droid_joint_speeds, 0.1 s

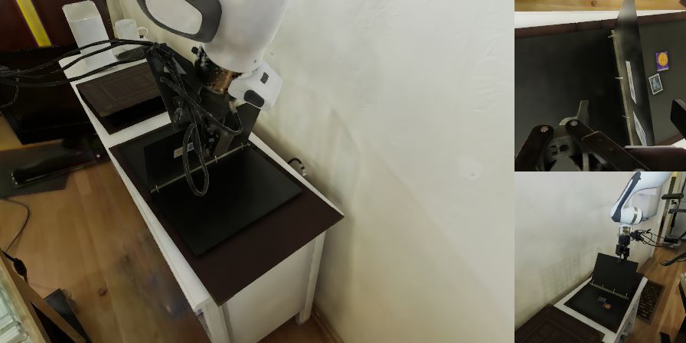R joints 3 29 -30 -123 43 121 -40, 457 -145 181, -10 45 -89, 31 86 41, 80. Camera 182 -589 570, 50 52 -69, 70 -72 -3

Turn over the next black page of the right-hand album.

[-0.22, 0.35, 0.08, 0.30, 0.05, -0.06, -0.23, 0.10]
